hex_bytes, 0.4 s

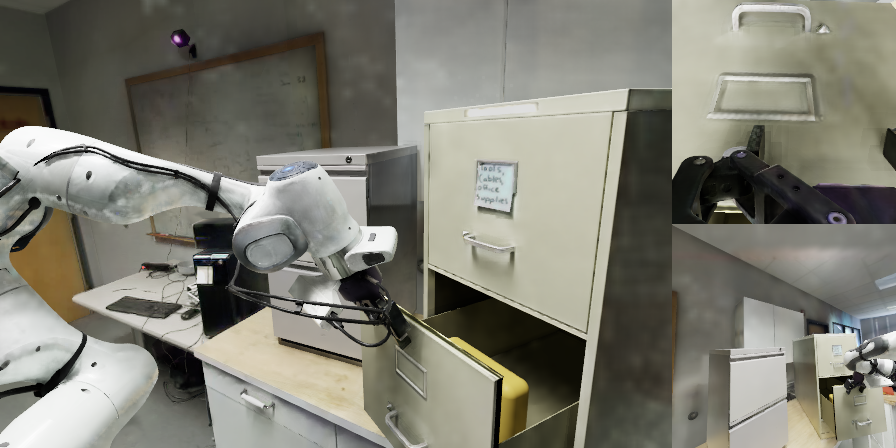R 79 350 596, 42 88 20, -43 0 90, 83. Camera 738, -1 24 97, 100 5 0

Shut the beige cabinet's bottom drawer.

5F58059428067647FD000
